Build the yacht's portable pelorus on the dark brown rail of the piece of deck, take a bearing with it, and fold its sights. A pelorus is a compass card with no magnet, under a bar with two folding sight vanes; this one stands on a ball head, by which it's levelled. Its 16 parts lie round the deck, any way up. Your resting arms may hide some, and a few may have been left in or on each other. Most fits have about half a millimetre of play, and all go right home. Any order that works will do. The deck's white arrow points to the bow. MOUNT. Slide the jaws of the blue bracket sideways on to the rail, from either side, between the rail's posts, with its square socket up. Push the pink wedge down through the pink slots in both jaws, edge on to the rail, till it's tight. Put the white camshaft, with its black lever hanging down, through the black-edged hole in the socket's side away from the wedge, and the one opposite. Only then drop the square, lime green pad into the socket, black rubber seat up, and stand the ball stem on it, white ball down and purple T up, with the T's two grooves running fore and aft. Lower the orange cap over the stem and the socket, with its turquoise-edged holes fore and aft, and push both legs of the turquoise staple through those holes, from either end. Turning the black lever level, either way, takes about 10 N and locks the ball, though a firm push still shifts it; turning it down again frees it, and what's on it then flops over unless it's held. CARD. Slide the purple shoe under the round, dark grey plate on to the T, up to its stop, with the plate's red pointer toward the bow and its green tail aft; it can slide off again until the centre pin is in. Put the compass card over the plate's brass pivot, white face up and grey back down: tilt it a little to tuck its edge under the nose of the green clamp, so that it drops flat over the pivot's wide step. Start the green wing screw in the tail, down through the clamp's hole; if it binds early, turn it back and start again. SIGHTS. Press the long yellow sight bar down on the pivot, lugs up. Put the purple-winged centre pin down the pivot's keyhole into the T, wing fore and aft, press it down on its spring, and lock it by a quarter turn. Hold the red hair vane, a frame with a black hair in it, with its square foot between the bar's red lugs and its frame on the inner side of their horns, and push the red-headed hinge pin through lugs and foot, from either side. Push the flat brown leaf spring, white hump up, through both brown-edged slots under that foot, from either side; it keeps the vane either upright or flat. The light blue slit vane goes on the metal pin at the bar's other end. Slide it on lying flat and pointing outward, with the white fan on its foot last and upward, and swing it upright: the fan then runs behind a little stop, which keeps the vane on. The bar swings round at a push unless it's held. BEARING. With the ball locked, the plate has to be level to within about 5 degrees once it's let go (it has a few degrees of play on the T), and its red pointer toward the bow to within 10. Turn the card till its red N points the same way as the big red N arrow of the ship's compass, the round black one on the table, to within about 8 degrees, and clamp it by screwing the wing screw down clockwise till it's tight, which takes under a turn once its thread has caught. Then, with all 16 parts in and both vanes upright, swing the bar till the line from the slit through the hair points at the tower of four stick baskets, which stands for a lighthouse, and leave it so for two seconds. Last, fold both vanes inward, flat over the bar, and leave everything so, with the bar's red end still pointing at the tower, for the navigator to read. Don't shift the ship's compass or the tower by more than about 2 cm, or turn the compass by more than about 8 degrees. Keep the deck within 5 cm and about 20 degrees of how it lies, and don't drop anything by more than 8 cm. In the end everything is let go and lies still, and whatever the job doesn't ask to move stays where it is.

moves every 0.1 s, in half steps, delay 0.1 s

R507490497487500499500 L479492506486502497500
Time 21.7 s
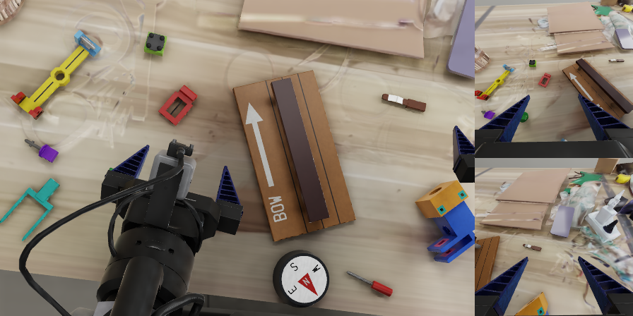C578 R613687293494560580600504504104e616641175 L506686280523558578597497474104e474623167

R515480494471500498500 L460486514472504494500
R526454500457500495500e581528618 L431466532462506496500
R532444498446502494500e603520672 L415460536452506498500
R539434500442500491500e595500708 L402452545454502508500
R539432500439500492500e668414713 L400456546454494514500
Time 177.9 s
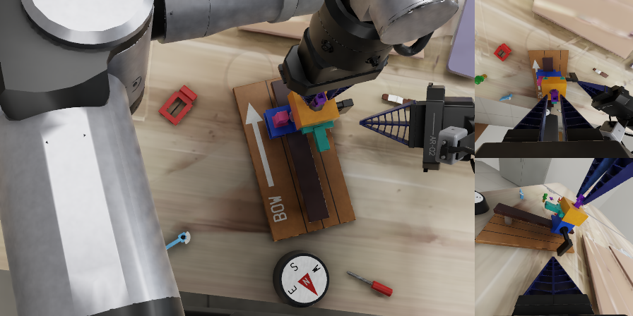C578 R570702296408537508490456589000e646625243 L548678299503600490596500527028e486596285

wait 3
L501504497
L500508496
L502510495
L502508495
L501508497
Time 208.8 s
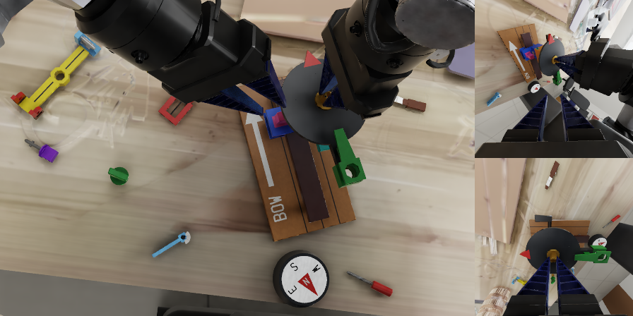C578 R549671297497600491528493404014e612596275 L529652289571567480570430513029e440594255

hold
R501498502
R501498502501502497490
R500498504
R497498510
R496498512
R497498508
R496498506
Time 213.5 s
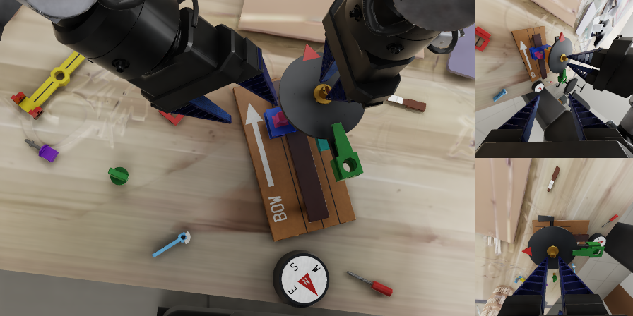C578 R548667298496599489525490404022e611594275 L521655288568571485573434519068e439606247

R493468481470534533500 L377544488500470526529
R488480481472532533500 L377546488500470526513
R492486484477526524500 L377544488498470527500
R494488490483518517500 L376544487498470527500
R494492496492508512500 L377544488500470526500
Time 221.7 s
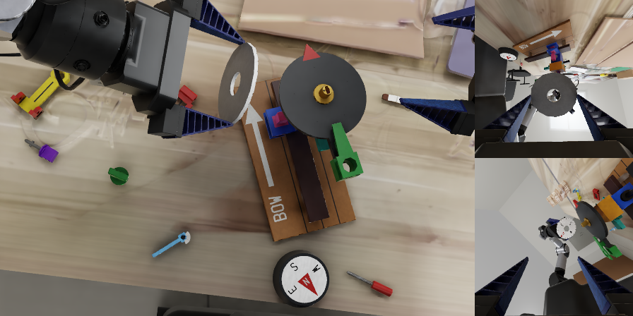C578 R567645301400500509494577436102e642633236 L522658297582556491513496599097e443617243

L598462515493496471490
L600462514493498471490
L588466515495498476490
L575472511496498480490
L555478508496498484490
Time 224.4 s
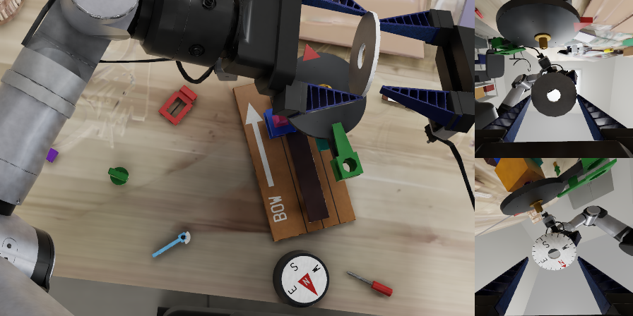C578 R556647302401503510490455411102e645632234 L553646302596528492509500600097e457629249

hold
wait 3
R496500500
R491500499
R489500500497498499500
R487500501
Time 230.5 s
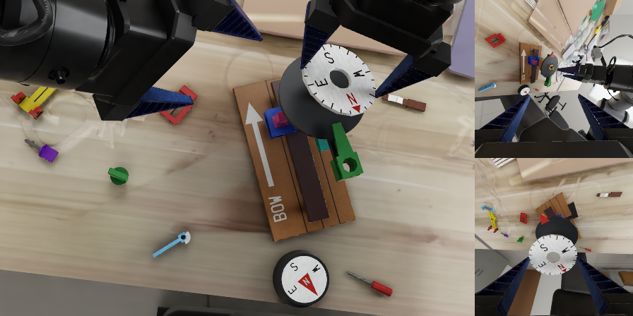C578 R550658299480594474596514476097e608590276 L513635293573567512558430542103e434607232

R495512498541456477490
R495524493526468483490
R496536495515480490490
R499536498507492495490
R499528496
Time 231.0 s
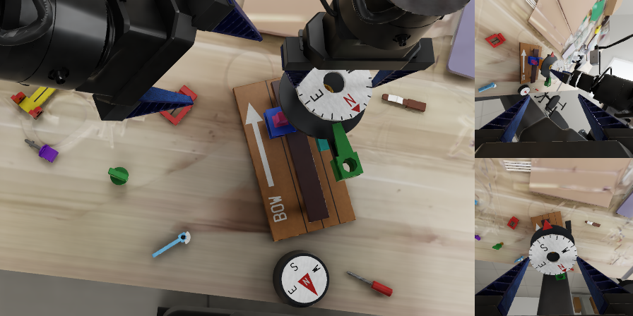C578 R549664299498600495600502505097e605587276 L513635293573567512558430542103e434607232

R499514498
R500506500
hold
hold
R499504503508500503490
R498508507514500507490
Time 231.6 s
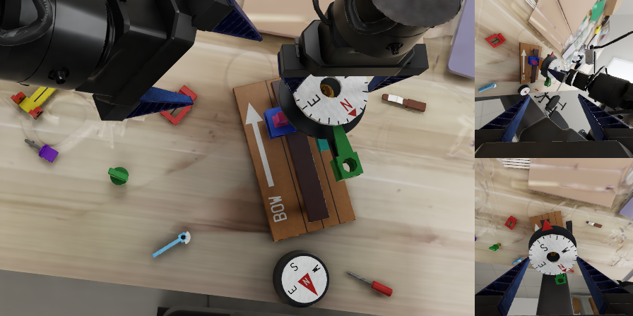C578 R549667299498600496600502505097e605588276 L513635293573567512558430542103e434607232

R501510508516500509490
R502508506510500504490
R502508499
R503510501
R503512501
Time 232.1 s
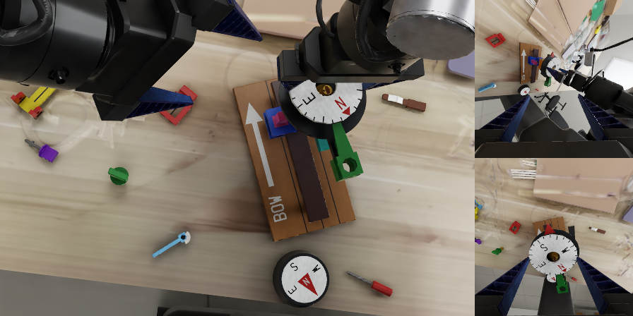C578 R548669300494600504600506506097e610589276 L513635293573567512558430542103e434607232

R502512499
R500512500
R499510498
R500508500
R500506500
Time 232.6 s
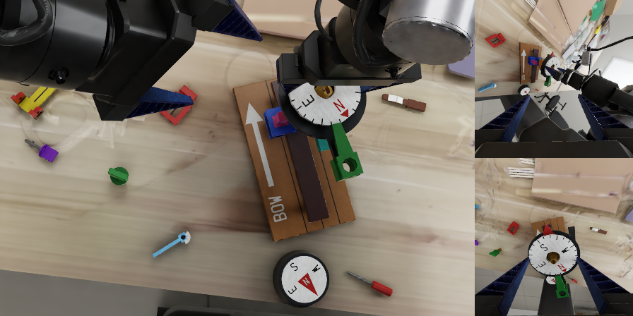C578 R548671300494600504600506506097e610590276 L513635293573567512558430542103e434607232

hold
hold
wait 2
R501500497502500499490
R502500493
R503500490
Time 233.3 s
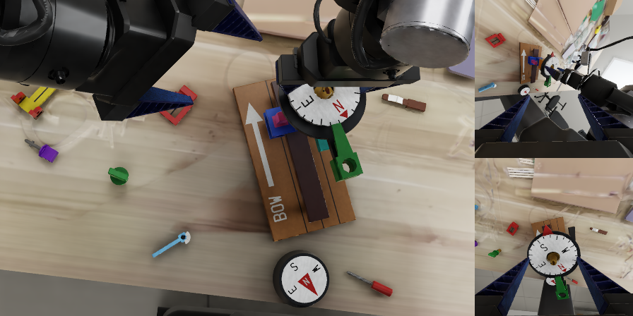C578 R548672300494600505600505506097e610591276 L513635293573567512558430542103e434607232

R506500493
R507500495
R507500495
R506502498497502499490
R504504500494502496490
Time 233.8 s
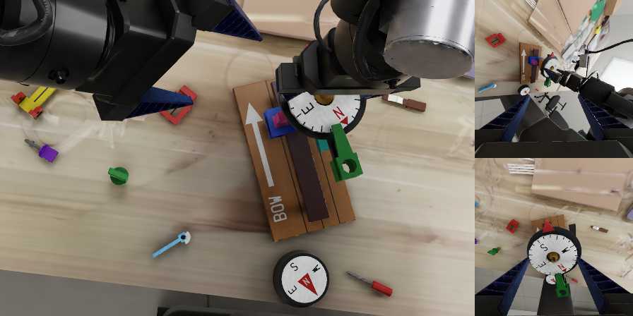C578 R548672298494600505600506506097e611591276 L513635293573567512558430542103e434607232

R503506503494500496490
R501504502495500498490
R500500500500500500490
R500500500500500500490
R502498499
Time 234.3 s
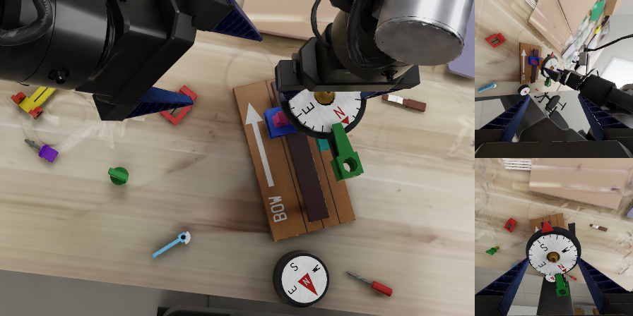C578 R549672298496600501600504506097e609591276 L513635293573567512558430542103e434607232

hold
hold
hold
R501498504503502503490
R501496508509502505490
R502496506508500503490
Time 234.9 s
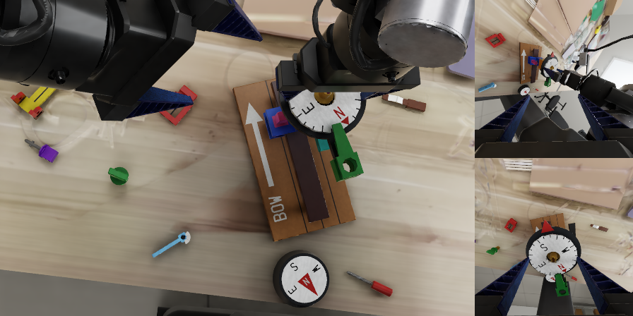C578 R549672298495600502600505506097e610591276 L513635293573567512558430542103e434607232

hold
R501498497
R503498497
R501502497497500499490
R503504501493500498490
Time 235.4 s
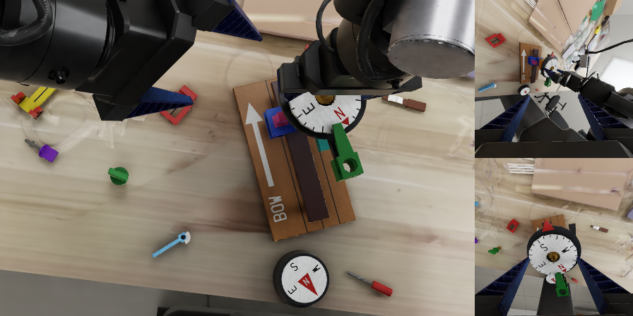C578 R549671298494600504600506506097e612591276 L513635293573567512558430542103e434607232

R501504502493500498490
R500502504496502500490
R498502505
R498502505497500499490
R499502503496500500490
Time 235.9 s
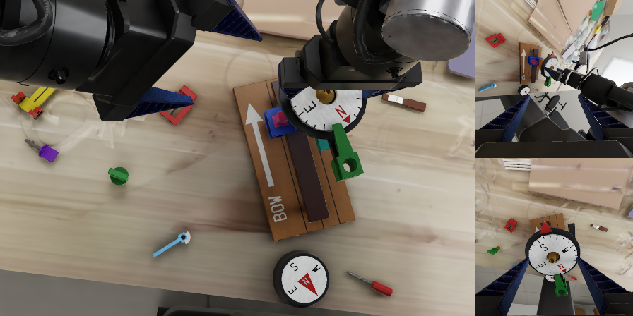C578 R549672299494600500600506506097e610591276 L513635293573567512558430542103e434607232

R500502504495500498490
R500502500495500498490
R499502498495500498490
hold
hold
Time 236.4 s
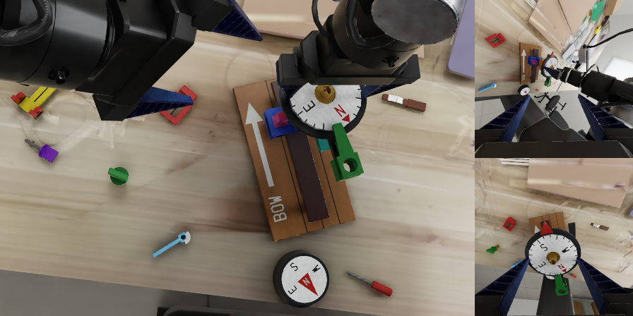C578 R549673299495600495600505506097e607592276 L513635293573567512558430542103e434607232

hold
hold
R499500498500500500514
R499500498500500500507
R500500500500500500506
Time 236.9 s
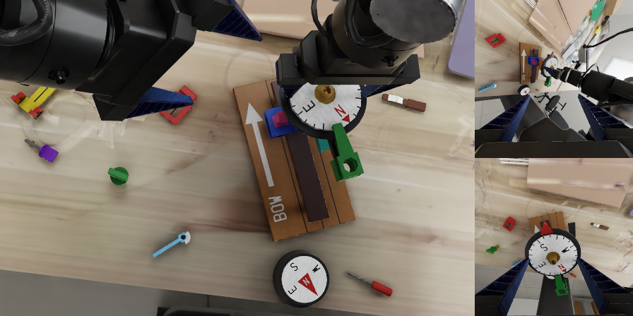C578 R549673299496600495600505505099e607592276 L513635293573567512558430542103e434607232

hold
hold
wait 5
R500480500 L489522494495492509460
R501460502 L477546485491484516460
R510448477487512516500 L463574476487476527460
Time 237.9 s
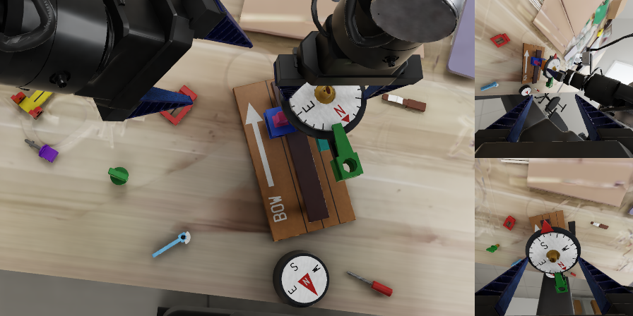C578 R549671298496600495600504506102e609592275 L511638293570570513559433546080e434607231

R521450449474524532500 L453592469484470534465
R526464440469528536500 L451598463481468538477
R518474437471526535500 L452598461480470536491
R515484451479522528500 L453598463482470535500
R514490464484516519500 L453598463481470533500
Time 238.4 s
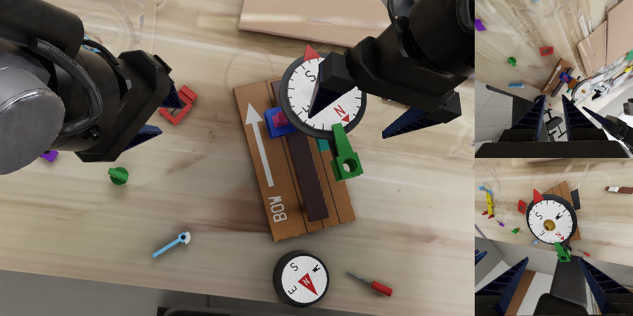C578 R553661285468592477594529482102e628594272 L498662286540590517558461572036e431603224

R506492483491508510500 L455598462479470534500
R505498496 L451598463480470536500
L460584469484474530500
L466574473484476526500
R503498503 L475556480488482520500
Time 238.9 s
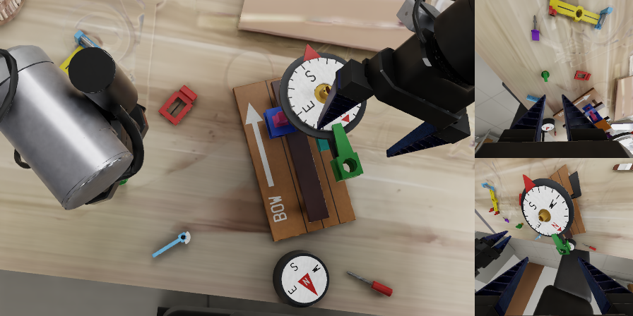C578 R554660282461588473591534476102e635597268 L485686278507599508542490590036e433607227

R503498503 L481540486493488514500
L491520493496494506500
L497506499
hold
hold
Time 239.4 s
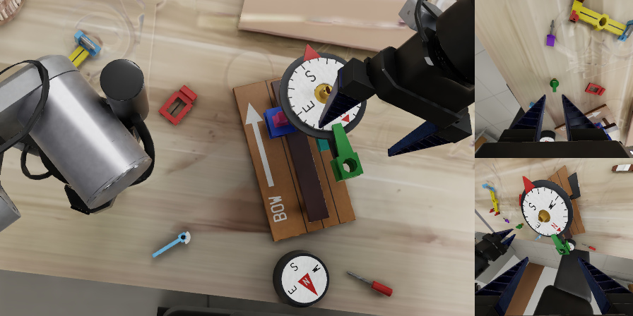C578 R554660282461588474591533476102e635597268 L482693275499600503536498593036e435612229

hold
L501514502500502500485
L500530500500502500485
L502522499500502500491
L502520499
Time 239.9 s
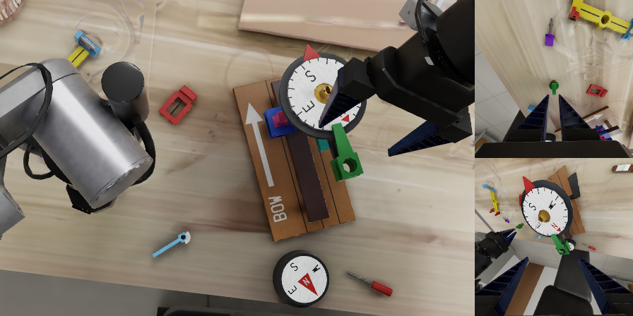C578 R554660282461588474591533476102e635597268 L482696275498600503537498593022e436613229

L501522502
L500524500501500497500
L501518502
L497514499
L500510500
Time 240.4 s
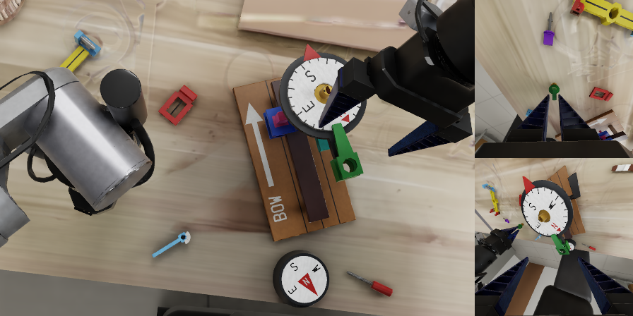C578 R554660282461588474591534476102e635597268 L482700275499600503537497593021e437615228

L500512500
L500512500
L501508502
L501506502
L501508502
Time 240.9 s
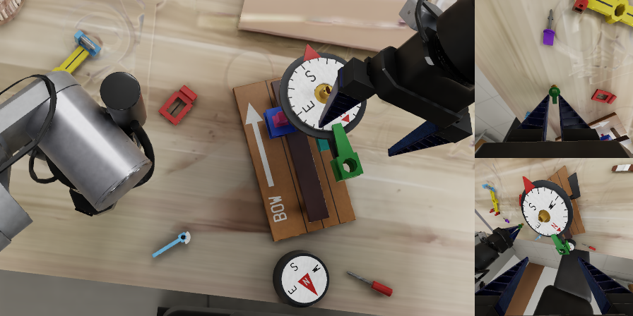C578 R554660282461588474591534476102e635597268 L482703275499600503537497593021e438616228

L501506502500502500479
L501502502500502500479
L501500502500500500492
L500500500500500500492
L502500499500500500492
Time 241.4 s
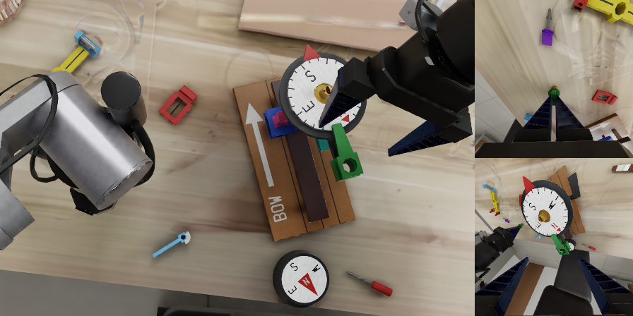C578 R554660282461588474591534476102e637597267 L482704276499600503538497592009e438617228

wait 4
R509502490513496510500 L500480500
R519506482526492518500 L500460500
R534510465541486527500 L525432503501508502492
R538510455550482534500 L553414503500516500492
R545512446551482536500 L578406508502524499492
R543510444552482538500 L583410508501526502492
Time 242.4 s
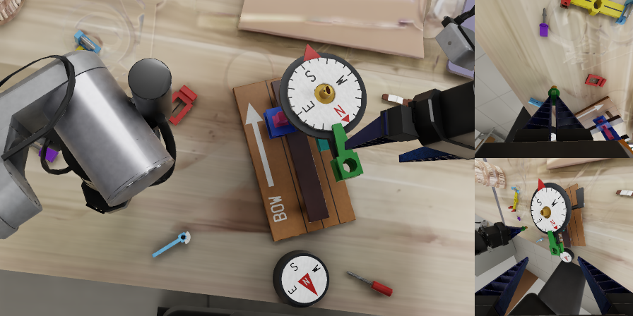C578 R561661277443582498582557500102e657598251 L489689275499600502544499590009e439614235

R543512446552484538500 L595416506500528500492e542490606
R543514446549484537500 L597420507500530500492e552480615
R540512454540488531500 L597426507499532503492
R540512465540490529500e517510381 L604430506498532501492
R536512473536494525500e505524393 L606436507500532500492e593450609
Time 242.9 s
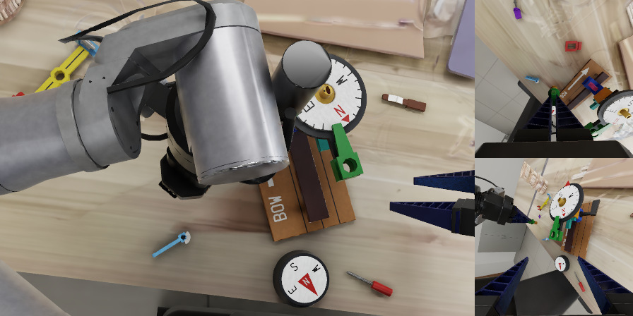C578 R569662266419557517558571539102e673595219 L514669275498600500565501576009e453613260

R535512480532496520500e498532402 L604440508501532502492e598434601
R523510489518500512500e495524438 L608448507499534503492
R511508496502502506500 L613454507499534503492
L616468506497534503492e623450550
L619478507497534503492e622446536
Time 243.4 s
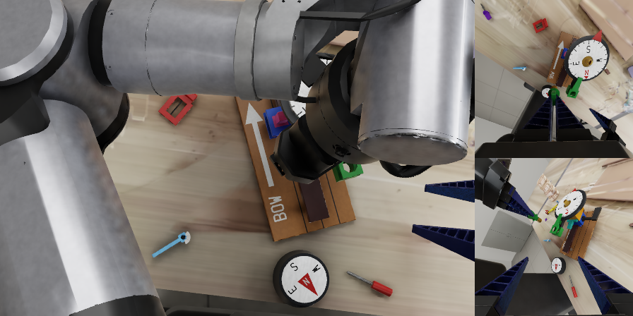C578 R574664263413545522549570552102e674599205 L542656275497600499585504552009e480602281

L579506505499522503492
L540528503500510500492
L513532499e505484502
L504526499e496472506
L498512505
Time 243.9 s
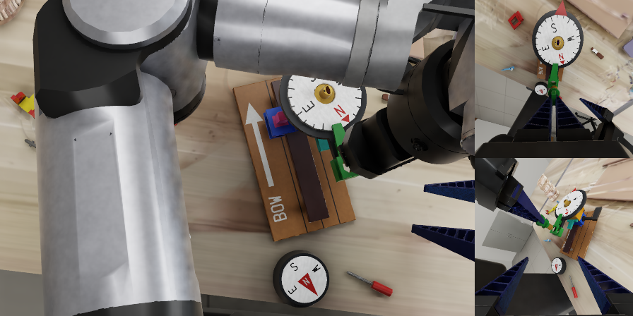C578 R574664263413544522549570552102e673600205 L556659276496600498592505539009e495596285

L498504501
hold
hold
L498502501497504499508
L496506500495506498500
L497510499e493476503
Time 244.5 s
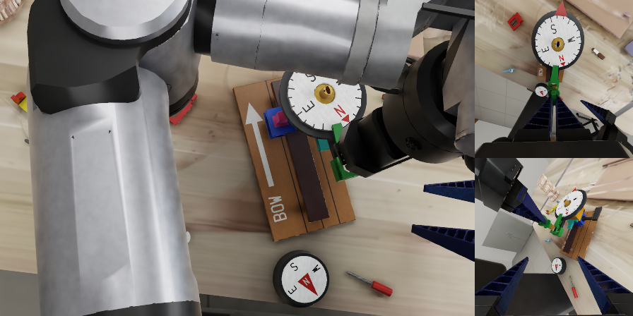C578 R574664263413544522549570552102e673600205 L556660276496600498593505537009e494594286

L500510500e498468505
L498504505
hold
hold
hold
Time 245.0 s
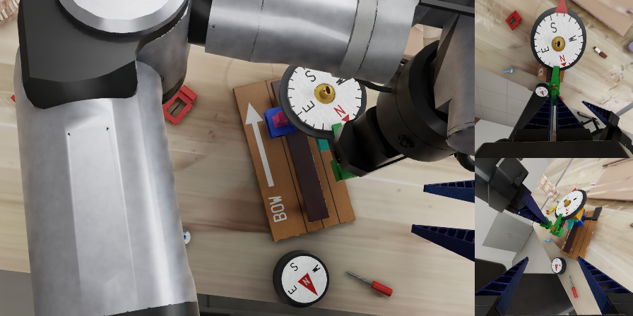C578 R574664263413544522549570552102e673600205 L555662276496600496593505537009e493590286

L500502500
L500504500
L500506500
L500506500e505480502
L500508500e505478502
L499510503
L500510500
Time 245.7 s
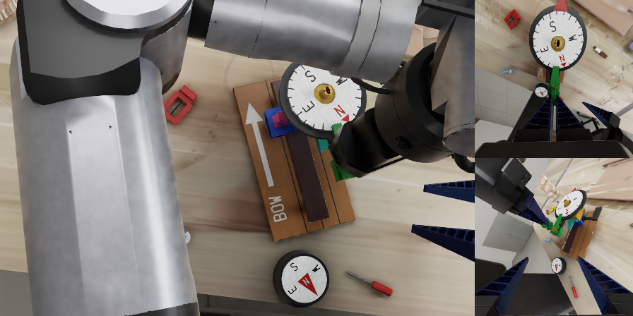C578 R574664263413544522549570552102e673600205 L555663276496600496593505537009e493588287

L500506500
L500506500
L500506500
L500508500e504494500
L502512499e506494500
